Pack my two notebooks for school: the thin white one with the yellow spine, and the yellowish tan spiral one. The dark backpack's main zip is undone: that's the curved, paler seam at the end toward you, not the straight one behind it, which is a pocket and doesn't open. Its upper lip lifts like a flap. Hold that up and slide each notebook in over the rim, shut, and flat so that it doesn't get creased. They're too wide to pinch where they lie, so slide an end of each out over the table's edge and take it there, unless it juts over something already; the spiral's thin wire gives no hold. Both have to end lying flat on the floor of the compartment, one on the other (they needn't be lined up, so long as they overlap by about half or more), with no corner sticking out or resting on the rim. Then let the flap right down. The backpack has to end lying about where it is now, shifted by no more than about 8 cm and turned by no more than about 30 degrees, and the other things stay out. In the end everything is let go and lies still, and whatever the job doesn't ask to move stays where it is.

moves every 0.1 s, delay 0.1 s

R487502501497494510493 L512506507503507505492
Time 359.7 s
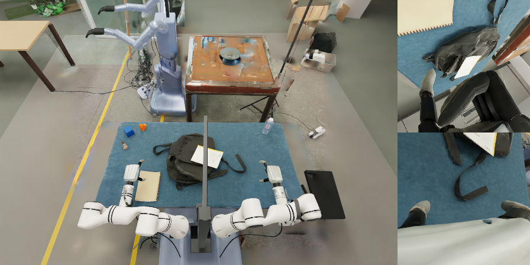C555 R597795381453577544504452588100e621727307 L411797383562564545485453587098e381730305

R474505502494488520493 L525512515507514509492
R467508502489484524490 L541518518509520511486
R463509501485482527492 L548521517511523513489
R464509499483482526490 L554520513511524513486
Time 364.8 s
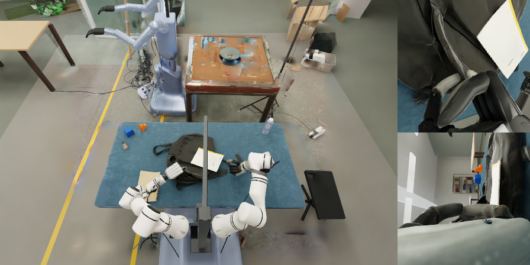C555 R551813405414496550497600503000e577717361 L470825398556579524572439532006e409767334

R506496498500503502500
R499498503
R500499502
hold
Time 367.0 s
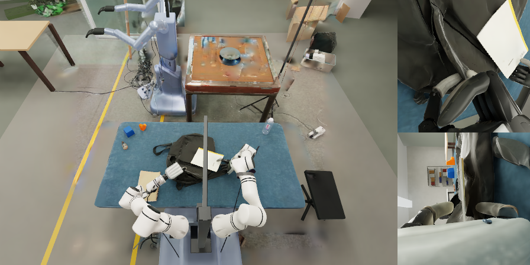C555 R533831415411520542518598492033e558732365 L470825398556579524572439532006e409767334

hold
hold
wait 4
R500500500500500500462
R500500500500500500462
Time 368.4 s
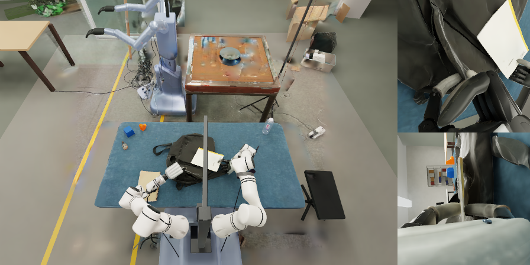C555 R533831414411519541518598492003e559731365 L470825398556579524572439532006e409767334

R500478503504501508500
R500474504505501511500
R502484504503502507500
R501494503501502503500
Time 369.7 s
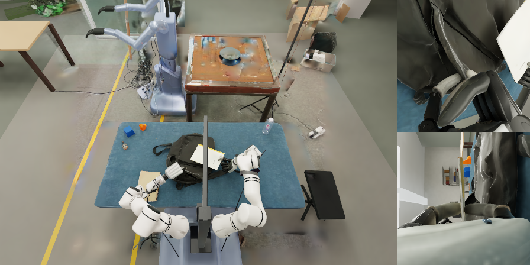C555 R533823415410507543506600497003e564726364 L470825398556579524572439532006e409767334

hold
R501489496502499504500
R503479491504499508500
R506476481503501508500
R505478473502501508500
R503481466501500507500
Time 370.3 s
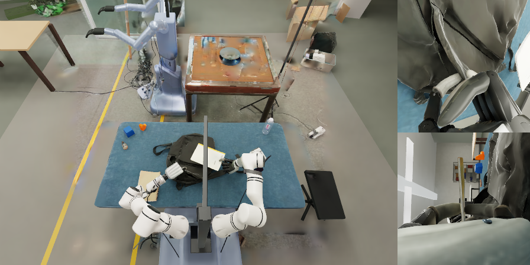C555 R534815409408496540496600503003e569720363 L470825398556579524572439532006e409767334

R503485462501500505500
R502492455500501503500
R500497451499501502500
R499500448
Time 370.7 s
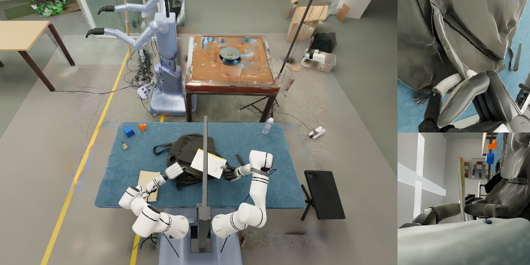C555 R534809388408489537490599505003e577710359 L470825398556579524572439532006e409767334

R499500448499500501500
R499501448
R498501448498501501500
R498500449498501501500
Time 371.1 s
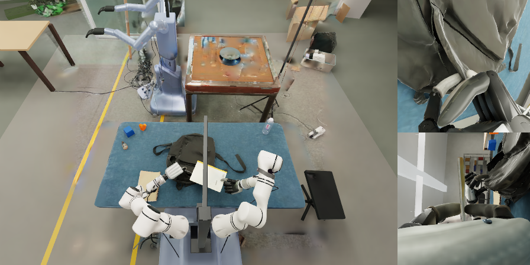C555 R534810366407488535489599506003e586708354 L470825398556579524572439532006e409767334

R498500450498500501500
R498503459
R498506467
R498507472 L501490504495499501499
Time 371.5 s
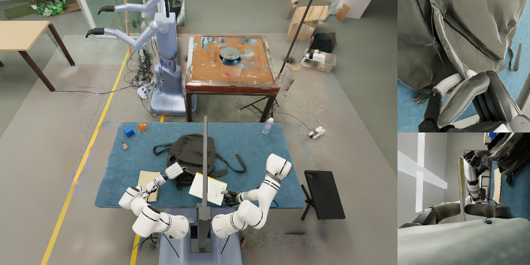C555 R533811351407488533489599506003e594710350 L470825398556579524572439532006e408765335

R497508473 L503479507489499502499
R497505485 L502469512485500502500
R498501496 L501467515484500503500
L501466519483500504500
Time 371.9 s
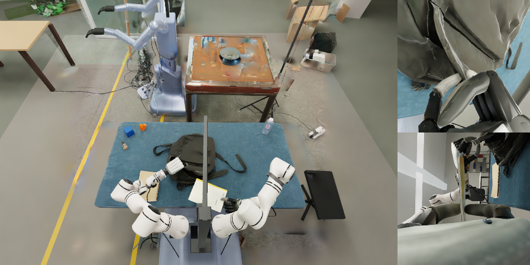C555 R533813343407488535489599504003e598715348 L472815401554584507574449544006e403746341

L502467521483500505500
L502467523484500505500
L502468523484500505500
L502471524484501505500
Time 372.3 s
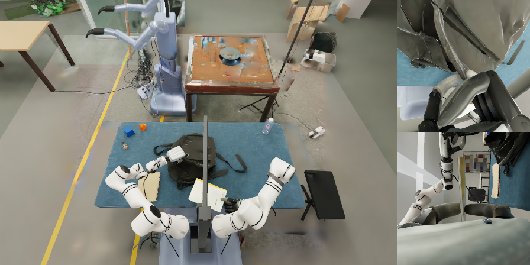C555 R532813343407488535489599504003e598715348 L473803408551585486575464555006e405726347

L502473525485501505500
L501480521490502505500
L501486517493502504500
L499495508496501503500
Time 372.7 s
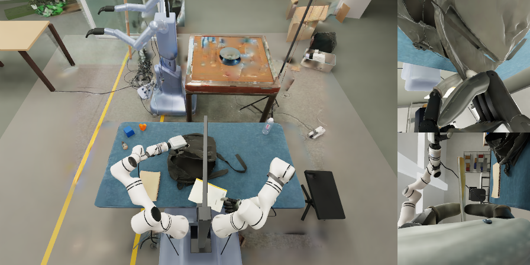C555 R532813343407488535489599504003e598715348 L474792417547581466577481561006e415713352

L499501502
L499503499
L499502500
hold
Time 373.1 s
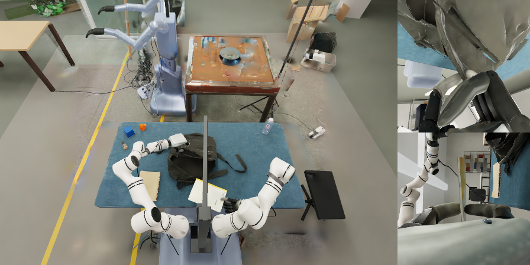C555 R532813343407488535489599504003e598716349 L474792418546582466578482561006e417713353

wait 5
R500506515499508498500
R499513529498515496500
R497515533496518495500
R497514533496518495500
R492511534496517496500
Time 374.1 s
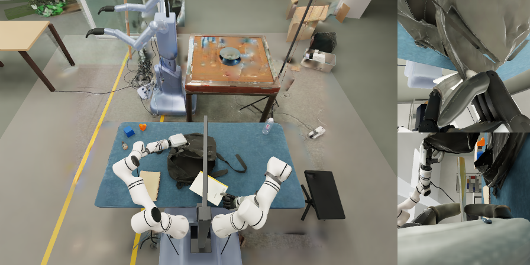C555 R533819354416495555496600502003e594718352 L474792418545582465578483561006e417713353

R487510533496517496500
R477507532496516496500
R471505531496516496500
R466502530496516496500
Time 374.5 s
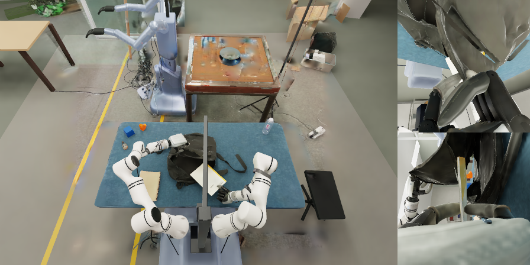C555 R526823371437505577503600495003e575718360 L474792418545582465578483561006e417713353

R466502528495516496500
R465498524494515497500
R465496521494515498500
R465494520494515498500
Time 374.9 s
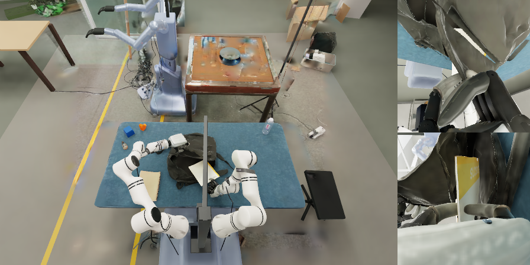C555 R515823381456514589506599487002e552711361 L474792418545582466578483561006e417713353

R466493518493516497500
R469494521493516498500
R472496524494515499500
R478499530494516499500
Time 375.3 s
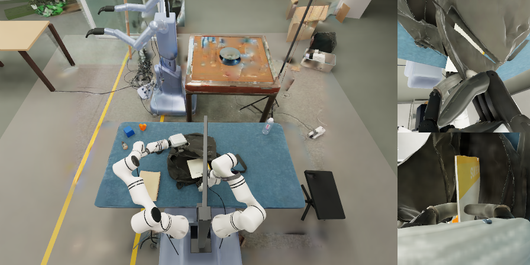C555 R503822390480525595504597475002e527703351 L474792418545582466578483561006e417713353

R481501533494515499500
R485503535495513499500
R487505534495513499500
R491510526496510499500
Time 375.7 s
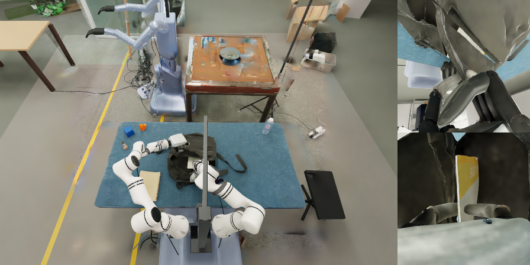C555 R496823405509534593495594466002e509713340 L474792418545582466578483561006e417713353

R494514519497507499500
R497518513497507499500
R499520511498506499500
R500513504499503499540
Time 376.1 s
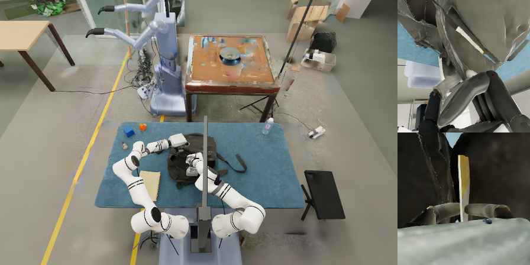C555 R494827413518536591492593465002e509724343 L474792418545582466578483561006e417713353

R501506498499500499540
R501501498499500500526
R501501498499500500510
R501501498499500500506
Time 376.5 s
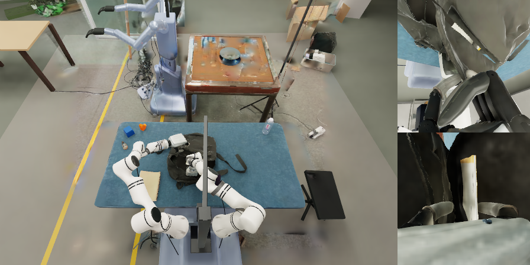C555 R494829413520537591492593464035e510728344 L474792418545582466578483561005e417713353

R501501498
R501501498
hold
R499497490
R497494482
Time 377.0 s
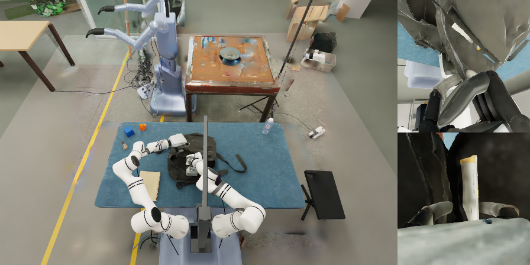C555 R494829413520537591492593464036e510727343 L474792418545582465578483561005e417713353

R495487480
R494480484
R496475488506494500500
R499475487510488500500
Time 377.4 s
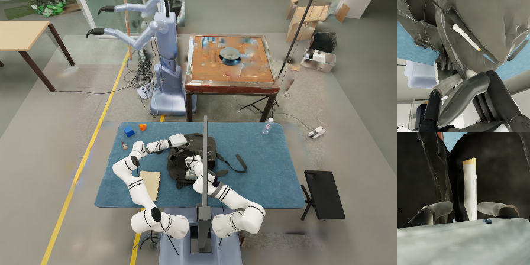C555 R493824404518537591494593463036e507718338 L474792418545582465578483561005e417713353

R506478483512487500500
R509479481514485501500
R516484477514484502500
R514490486509492502500
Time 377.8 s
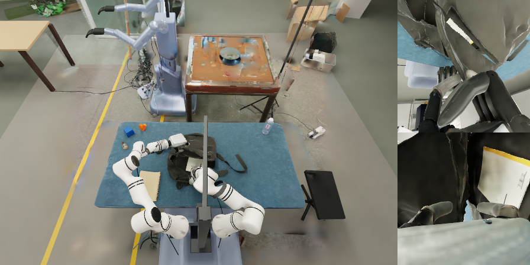C555 R496817396493521598502598479036e511704336 L474792418545582465578483561005e417713353

R516489484510491503500
R524490480513481503500
R536494476511478504500
R543497481509478505500
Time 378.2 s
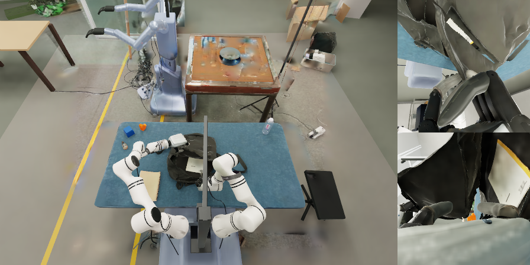C555 R506814386465504594501600496036e540706355 L474792418545582465578483561005e417713353

R550500483507478504500
R556502485507479503500
R557503485507479504500
R537503494504489502500
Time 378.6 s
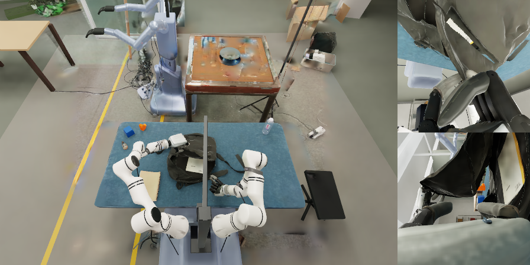C555 R524814377435491575492600505036e572715361 L474792418545582465578483561005e417713353

R518503502
R500498503
R500498503
R501498504
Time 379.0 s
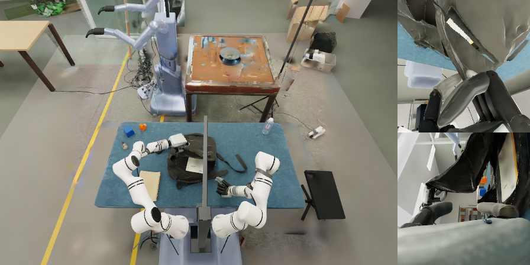C555 R529815377433492574494600506036e583715358 L474792418545582465578483561005e417713353

R501498504
R500499503
hold
hold
hold
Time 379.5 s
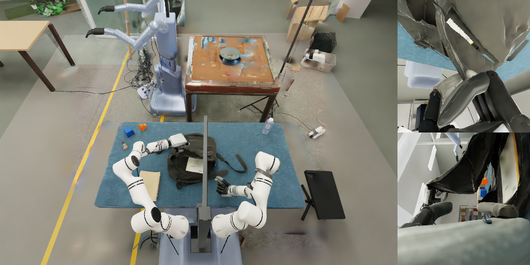C555 R529815377434491574494600506037e583715358 L474792418545582465578483561005e416713353

hold
R494498496506492499506 L499512489509500499500
R487497493512483499506 L497524479517500497500
R485497488517478499507 L496533470517498493500
R484496485520475498506 L497535471520498493500
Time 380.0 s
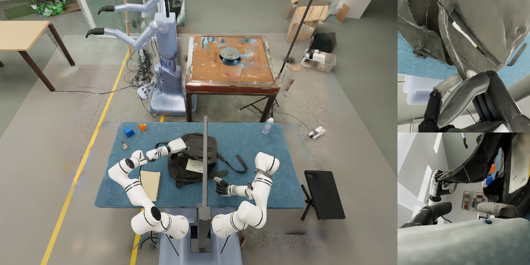C555 R525813375421483559493598518039e584718358 L473799413545587482578471555005e409720350

R485496483522476498508 L498539471519498493500
R486496483523477498507 L499540474520499492500
R488498482524479498508 L500538479518500493500
R488499482526480498507 L502535481517500494500
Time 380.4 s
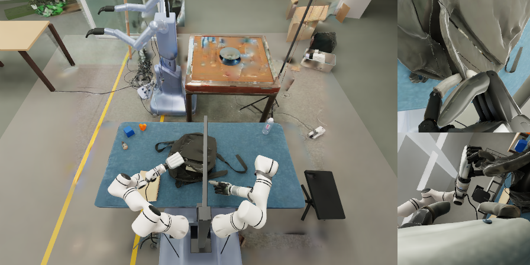C555 R518811368405473518484587547044e585726358 L471815404551585511575449543005e402746342

R489501483526482497508 L503526486513501495500
R489501484527483497507 L504520488509501496500
R489502486528485497508 L504508493505501498540
R489504488529487496507 L504503495501501499540
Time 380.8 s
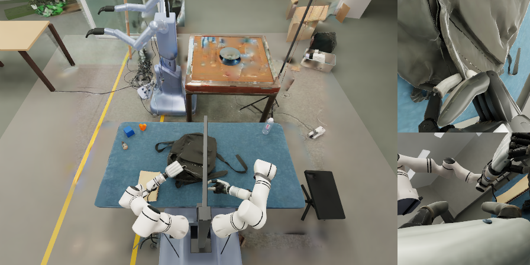C555 R512812361404480480472562573050e586736358 L470825400555579525572439533010e409766335

R487506492530490495508 L502499498500501499540
R486506495531491494507 L502500498500500499530
R486507499530494493508 L502500498500500499517
R486508502531496493506 L502499498499500499507
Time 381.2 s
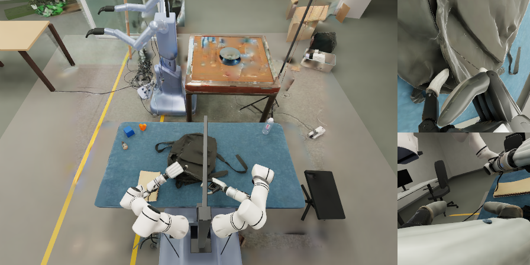C555 R507815358409505460462527589056e585746355 L471826399556579526572439532054e410768334

R486509506530498492506
R486509509530500491505
R487508514530502489505 L493498491
R487508516529504488500 L488496481
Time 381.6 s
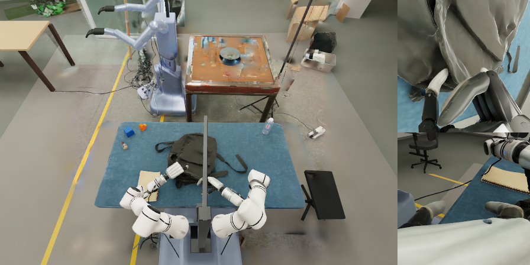C555 R502819361414538467460489591058e582757352 L471825398556579525572438532056e408767334

R489506519529506487500 L488486481
R491505521528508487500 L490475486
R494503523526510486500 L488471489
R496502523525511484500 L488472489
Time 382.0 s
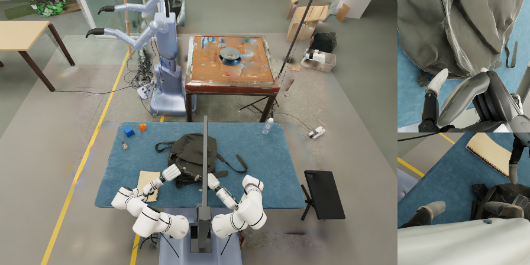C555 R498822371427568503462456581059e574768348 L466817391557578526571438532056e399759331

R498500518519510488500 L479482502501488503510
R499499513513508492500 L469491516502476505510
R501500506507504496500 L461496519498470505515
Re507504494 L457497519495468505513
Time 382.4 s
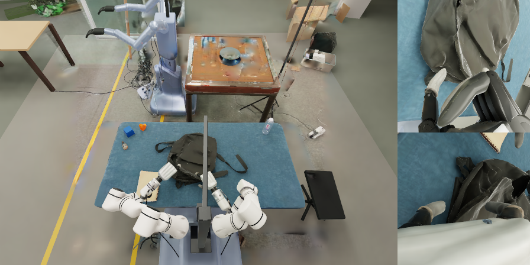C555 R498822377438575526463444574059e570773344 L454811396541581542564442550067e392752325

Re510502495 L454503515491468506515
L454507511488469506512
L456513505483472505515
L458518500480474503512
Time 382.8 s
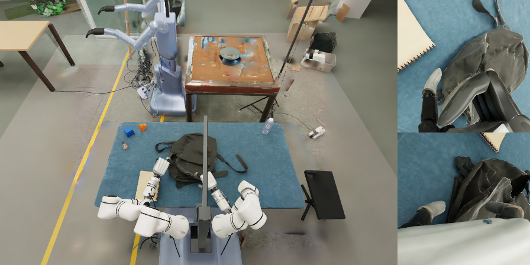C555 R498822377438574526464444574059e571774343 L437813401513589543543456579081e389750319

L460524495476476503511
L464527492473479502507
Re508501497 L469529488472483500505
Re508501496 L472531485470486500500
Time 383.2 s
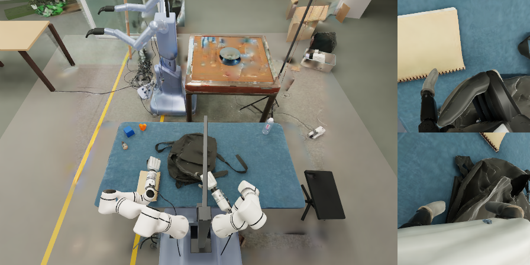C555 R498822377438574526463444574059e571774343 L418824398498599510514491599090e389745325

L480526486475491499500
L487517490481494498500
L495509494490498498500
hold
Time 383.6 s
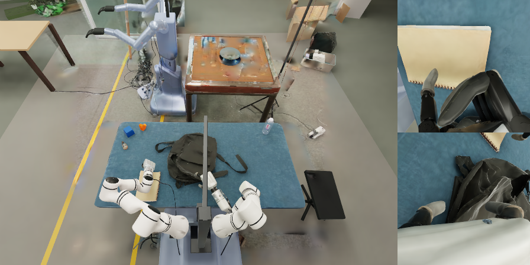C555 R498822377438574526463444574059e572774342 L410834393499597477501523597090e393734334

L503500499
hold
hold
hold
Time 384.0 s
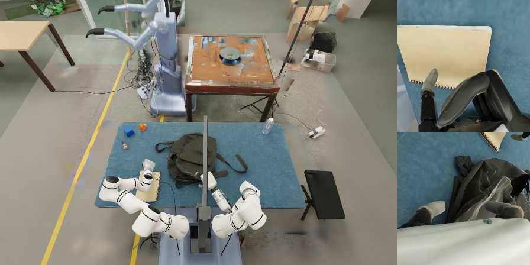C555 R498822377438574526463444574059e573775342 L410834393500597476501524597090e393734335

hold
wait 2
R496510507 L500512500
R493521514 L499523499
R493520516 L501521497
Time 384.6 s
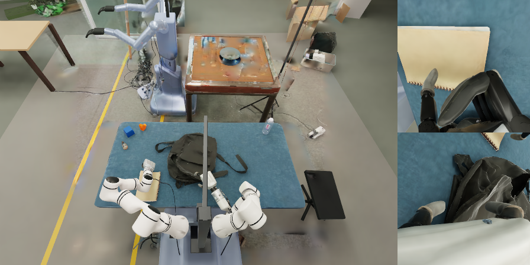C555 R497825379438574526464444574059e572775341 L409837393499597477502523597090e393735335

R494513515 L502513498
R495506516 L502506500
R496503515 L501503499
R498498510500500500491e504498501
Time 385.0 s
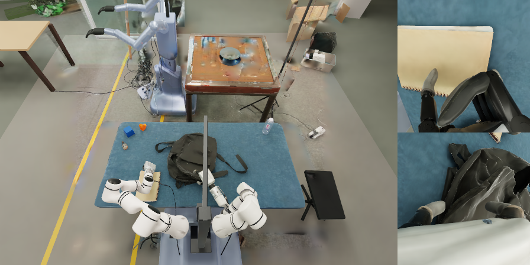C555 R495830386438574526463444574059e569776341 L410841393500597476502524597090e394739335

R500495504500500499491e507498501
R502493503499501500484
R501494503499501501486
R500496502500500500460
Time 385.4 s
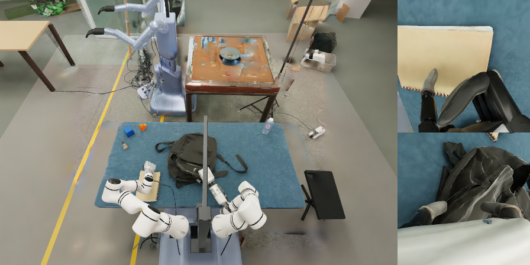C555 R495828388439575526464444575043e571775342 L410841393500597476502524597090e394739335

R500499501500500500460
R500500500500500500481
R498500498500499500485
R498500497500499500486
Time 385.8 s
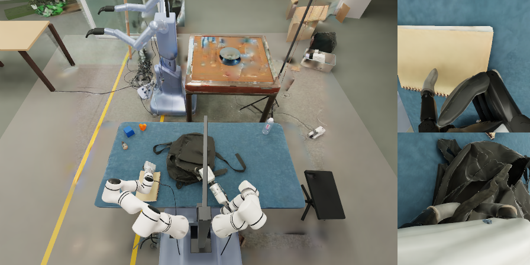C555 R496827389439575527464444575019e571775342 L410842393500597476502524597090e394740335

R497500497500499500486
R498500498
R498500498
R498500498
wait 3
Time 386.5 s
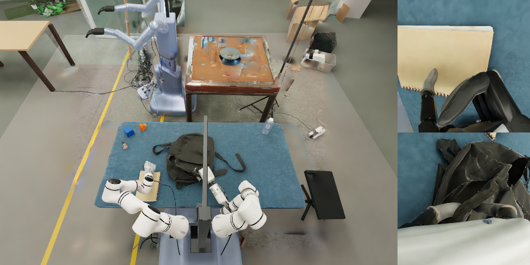C555 R495827389439575526464444574019e571774342 L410842393500597476502524597090e394740334

hold
R500490503495500501490 L500500495
R501479506491500502490 L500500490
R504469512488501502490 L499500479
R505465515486501502490 L498500471
